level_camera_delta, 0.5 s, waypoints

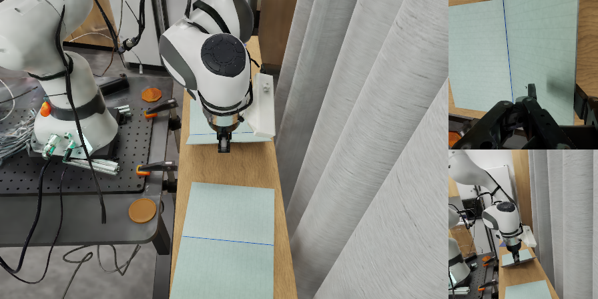R 0 631 532, 0 94 33, -1 33 -94, 42. Camera 748, 0 79 62, 100 0 0

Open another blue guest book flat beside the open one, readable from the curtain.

R503556477502500500513
